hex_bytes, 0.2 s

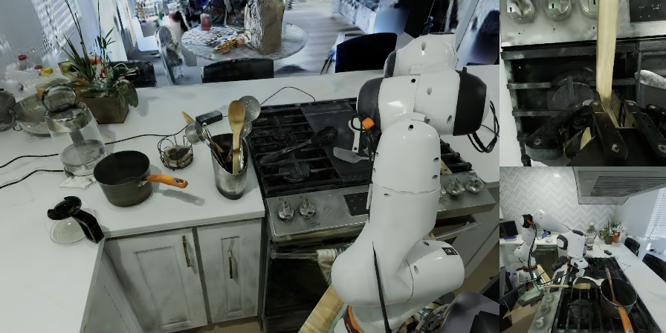R 591 650 905, 13 98 -12, -99 12 -9, 22. Camera 769, 0 65 76, 100 0 0

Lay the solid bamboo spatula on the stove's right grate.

70164C8C080B826808FFF
